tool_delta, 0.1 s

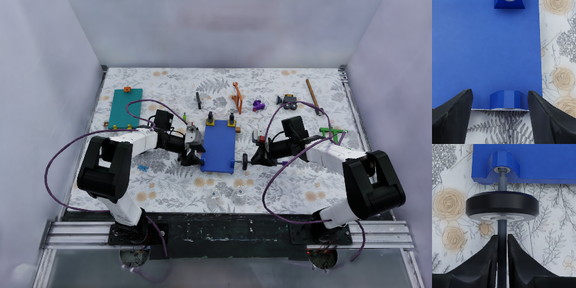R 128 872 438, -86 50 4, 6 1 100, 8. L -58 871 458, 91 41 -6, -7 1 -100, 47. Camera 937, -1 86 50, 100 1 0

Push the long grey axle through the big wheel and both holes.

R500500500500500500492 L492505505499497498501
